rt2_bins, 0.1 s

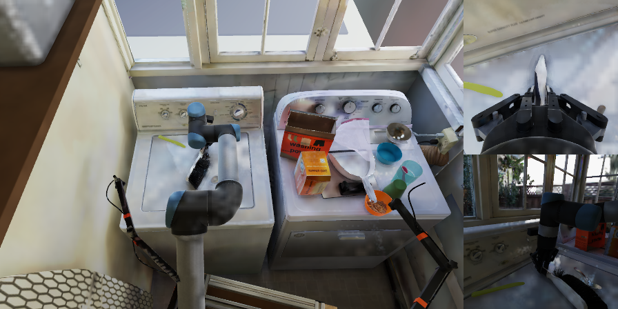R 858 156 34, 9 -2 -100, -23 -97 0, 23. Camera -60 4 1242, 58 1 -81, 0 -100 -1

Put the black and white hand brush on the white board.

0 128 128 130 128 128 125 255
